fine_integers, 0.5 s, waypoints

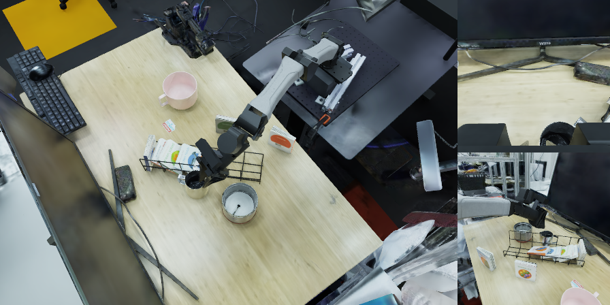R 684 76 118, 85 -13 -51, -16 -99 -2, 22. Camera 942 470 1245, -30 -33 -89, -74 67 0
68397,7586,11830,26657,-2262,15182,2153

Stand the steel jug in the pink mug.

69184,7219,8778,26883,-2010,14584,2112
